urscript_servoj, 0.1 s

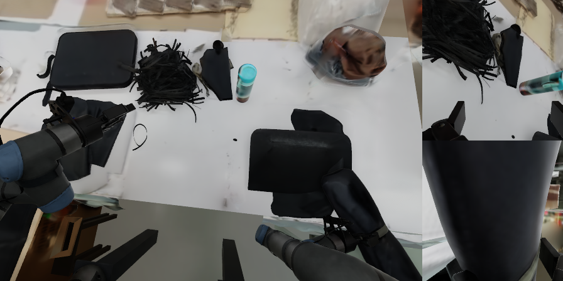R joints -112 -142 -134 64 42 -66, 336 -800 32, 24 -91 -35, 9 -34 94, 72. L joints -84 -96 -110 -20 63 -35, 660 123 316, 66 -38 -64, 23 -72 66, 88. Camera 467 -195 870, 22 7 -97, 11 -99 -4
servoj([-1.9537, -2.4799, -2.3361, 1.1085, 0.7268, -1.1436]) # right
rq_move(44) # right
servoj([-1.4581, -1.6835, -1.9129, -0.3525, 1.1026, -0.6136]) # left
rq_move(0) # left

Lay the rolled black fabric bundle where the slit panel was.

rq_move(158) # right
